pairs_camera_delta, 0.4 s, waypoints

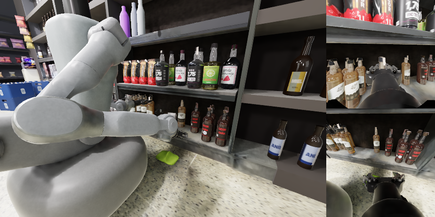R 89 174 771, 27 35 90, 95 6 -31, 97. L -121 -77 1181, 75 -19 63, 66 21 -72, 28. Camera 517, 0 -96 -29

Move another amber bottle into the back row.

L: position x=-112 y=-21 z=+80 rotation rx=+0.0 ry=-6.8 rz=-1.7 grip=-28
